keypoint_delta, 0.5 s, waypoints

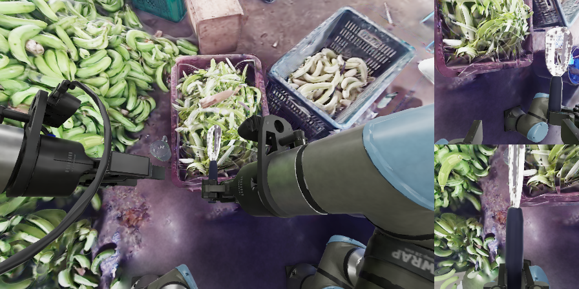R 5 392 31, -50 86 -1, 86 50 -1, 16. L -113 360 59, 64 77 3, 76 -64 5, 82. Camera 925, 3 95 32, 100 -3 0

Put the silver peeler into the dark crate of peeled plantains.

R507496510517510501489493501 L493494500505497500496504500
